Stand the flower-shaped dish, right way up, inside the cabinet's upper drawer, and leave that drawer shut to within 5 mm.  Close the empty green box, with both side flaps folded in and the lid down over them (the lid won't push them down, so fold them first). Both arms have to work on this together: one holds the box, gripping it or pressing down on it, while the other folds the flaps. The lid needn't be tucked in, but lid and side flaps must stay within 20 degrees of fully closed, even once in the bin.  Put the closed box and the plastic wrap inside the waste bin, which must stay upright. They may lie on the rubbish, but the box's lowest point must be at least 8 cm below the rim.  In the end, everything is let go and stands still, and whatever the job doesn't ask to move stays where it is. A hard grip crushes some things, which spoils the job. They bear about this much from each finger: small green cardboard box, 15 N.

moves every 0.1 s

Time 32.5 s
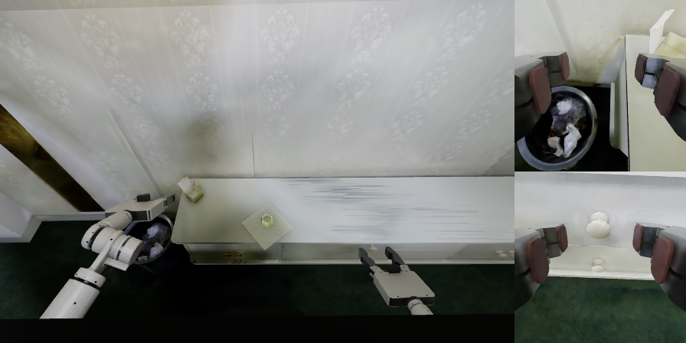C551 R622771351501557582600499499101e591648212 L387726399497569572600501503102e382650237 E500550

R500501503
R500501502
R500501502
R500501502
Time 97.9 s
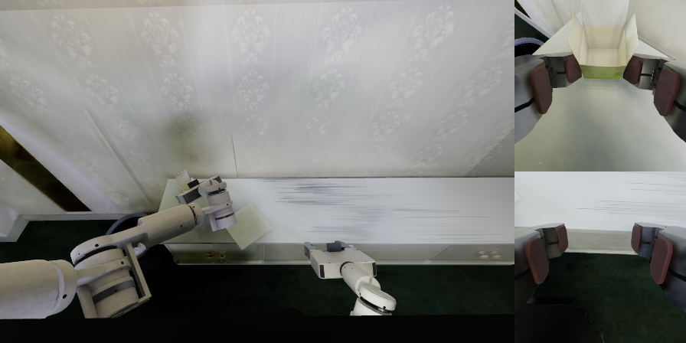C551 R558726342502583556600498499101e624646234 L422733411457576549581510557054e415628296 E500550

L540502496496522504500e490516484
L544501493496524504500e487517482
L545499490497525504500e486518480
L547496486498526505500e486518478
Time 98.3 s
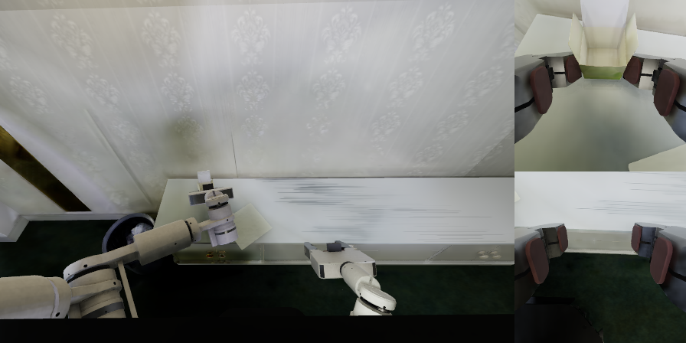C551 R558726342502583556600498499101e624646234 L442732408472576558596518522054e410635289 E500550

L548493482498526505500e486517477
L549490479499526505500e486516477
L548488476500526505500e485515476
L546486472501526505500e485514475
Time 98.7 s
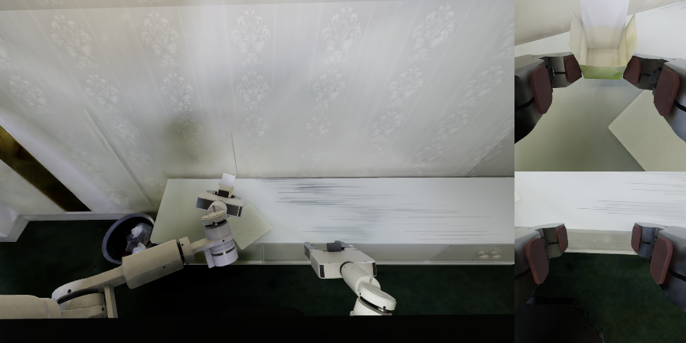C551 R558726342502583556600498499101e624646234 L463726399491575565595527482054e404641279 E500550

L545482470502525505500e486513475
L540480470503523505500e488511476
L537478470503521504500e488510477
L533478470503520504500e489509478
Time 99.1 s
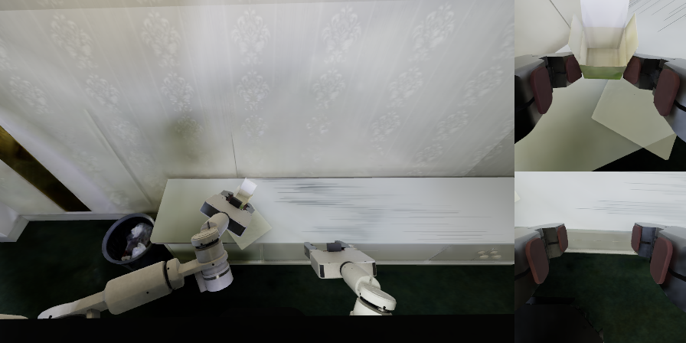C551 R558726342502583556600498499101e624646234 L480717386510572569580535452054e398646269 E500550

L530477472504518504500e489507479
L525478474504516503500e490506481
L521480476504514502500e490505482
L516483480504511502500e492504485
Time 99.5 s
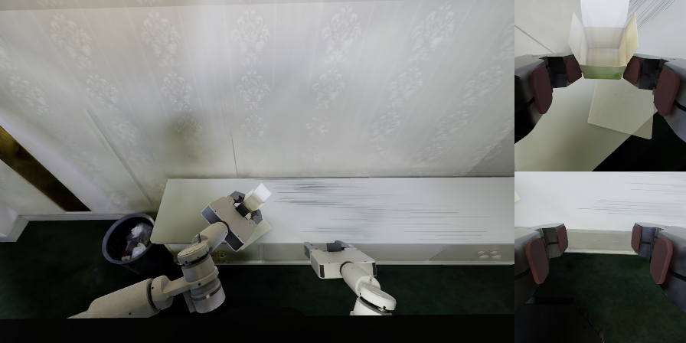C551 R558726342502583556600498499101e624646234 L490707375523568569565542437054e394648261 E500550

L512486484503509502500e494503489
L509490489502506501500e496502492
L505494494501503500500e498501496
L502498498e499501498
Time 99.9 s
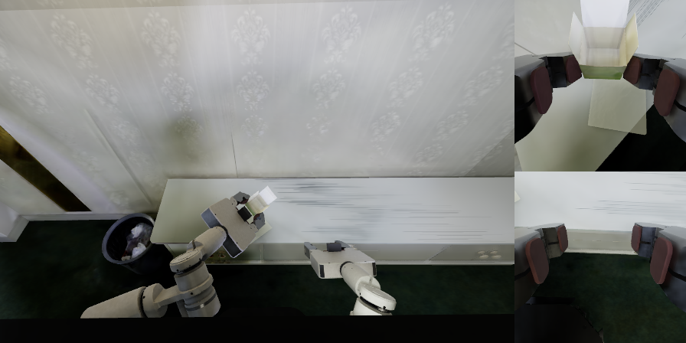C551 R558726342502583556600498499101e624646234 L493703371527567569560545434054e392649258 E500550

hold
hold
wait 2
R501499504500501501500e502500503
R501497512499505504500e500501511
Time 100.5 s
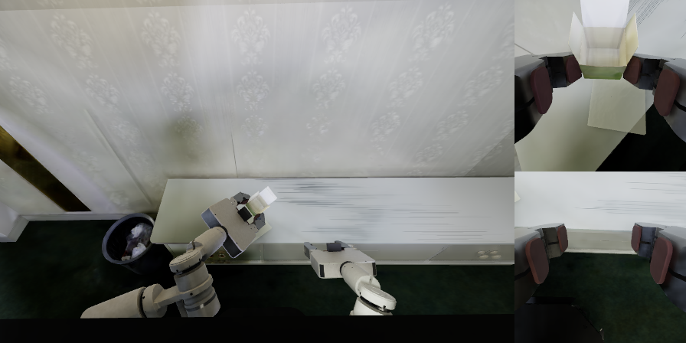C551 R558726343502583556600499498101e624646236 L493703371528567569560545433054e392649258 E500550

R501494523498510507500e495501523
R499488533497513509500e492501535
R495480541497516512500e489499545
R489472545496518515500e488495552
